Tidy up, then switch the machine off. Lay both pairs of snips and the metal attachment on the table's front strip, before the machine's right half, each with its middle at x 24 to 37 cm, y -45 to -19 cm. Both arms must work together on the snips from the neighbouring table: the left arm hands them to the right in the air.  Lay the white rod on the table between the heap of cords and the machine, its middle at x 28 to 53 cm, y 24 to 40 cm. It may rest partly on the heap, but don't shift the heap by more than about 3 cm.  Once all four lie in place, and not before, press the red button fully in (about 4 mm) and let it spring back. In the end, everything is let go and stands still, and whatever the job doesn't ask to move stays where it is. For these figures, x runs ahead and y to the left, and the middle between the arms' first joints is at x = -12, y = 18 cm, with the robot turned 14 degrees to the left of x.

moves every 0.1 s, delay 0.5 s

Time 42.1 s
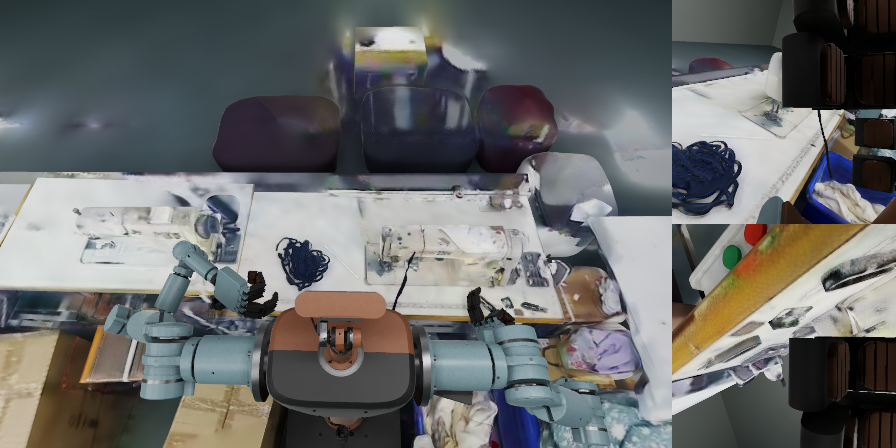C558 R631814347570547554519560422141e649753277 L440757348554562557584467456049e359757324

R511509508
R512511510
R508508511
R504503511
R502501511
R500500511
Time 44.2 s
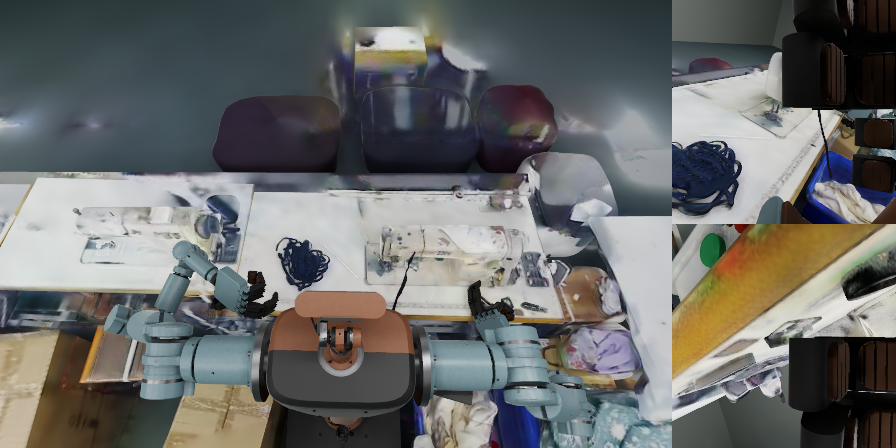C558 R635819355569548554519560422143e645757281 L440757348554562557584467456049e359757324

R501482475
R501482479
R500486485
R500492491
R500496496
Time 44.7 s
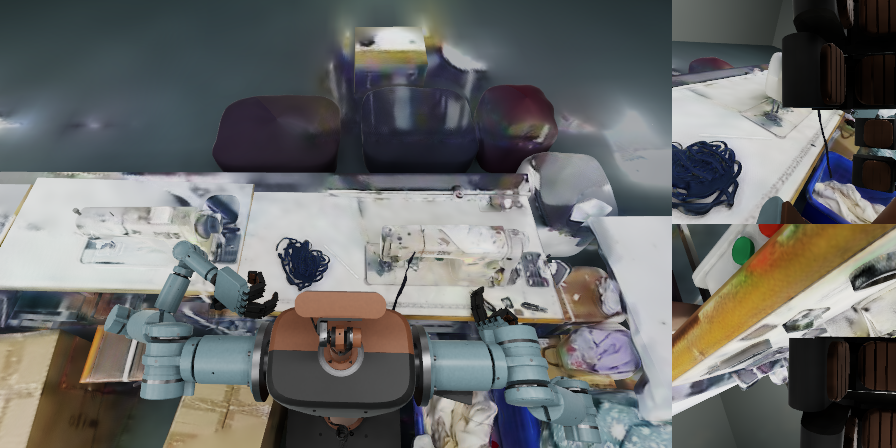C558 R636815346570547554519560423143e647754278 L440757348554562557584467456049e359757324

hold
hold
hold
hold
hold
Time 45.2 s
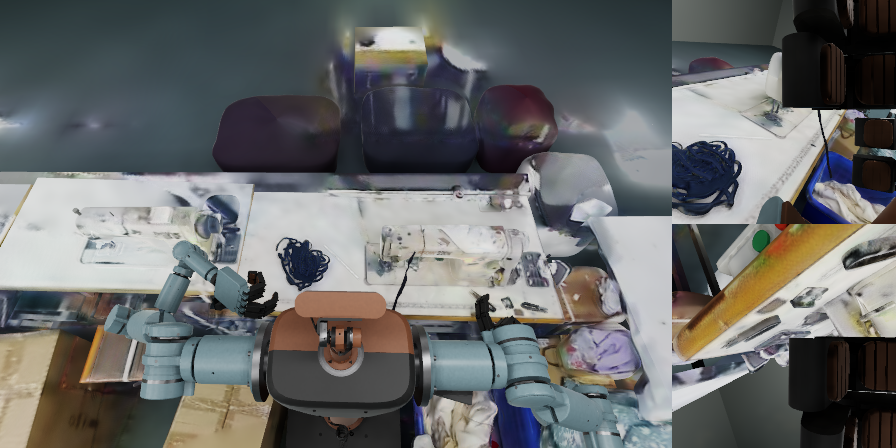C558 R636809339570547554519560422143e652748274 L440757348554562557584467456049e359757324

hold
hold
hold
hold
hold
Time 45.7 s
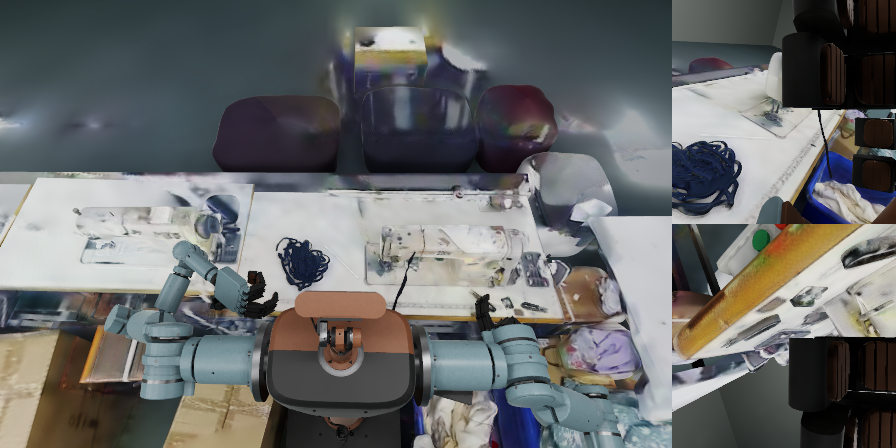C558 R636809339570547554519560423143e652748274 L440757348554562557584467456050e359757324

hold
hold
hold
hold
hold
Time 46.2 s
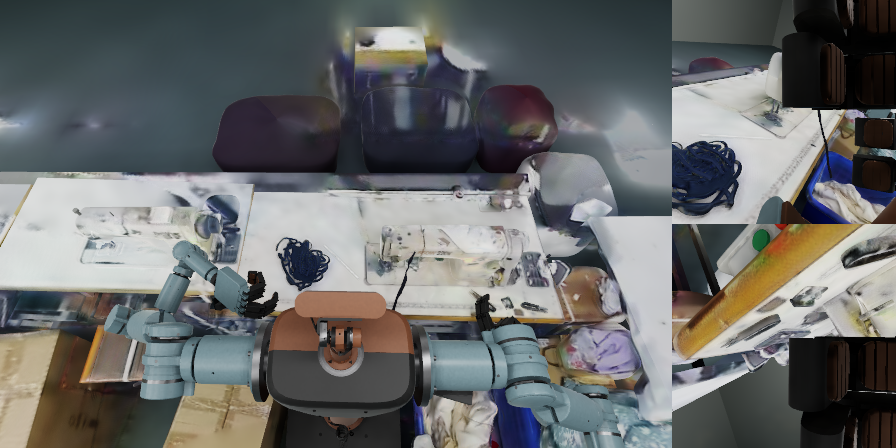C558 R636809339570547554519560423143e652748274 L440757348554562557584467456050e359757324

done
